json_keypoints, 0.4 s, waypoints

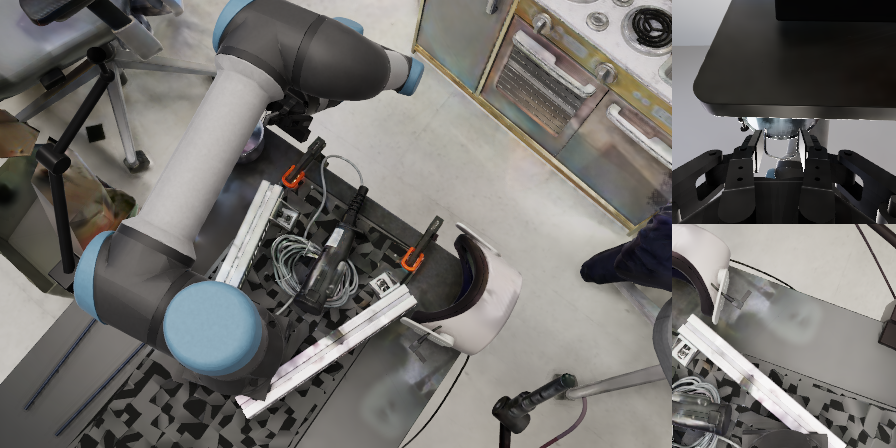R -95 425 39, -29 -68 67, 92 -38 1, 32. Camera 188 -81 1073, -8 30 -95, 96 27 0
{"arm": {"points": [-60.1, 506.6, -41.2, -118.7, 434.5, 39.0, -70.8, 414.6, 39.3]}}

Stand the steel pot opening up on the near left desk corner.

{"arm": {"points": [-58.0, 504.2, -52.1, -101.9, 425.9, 28.2, -83.5, 418.1, 28.2]}}
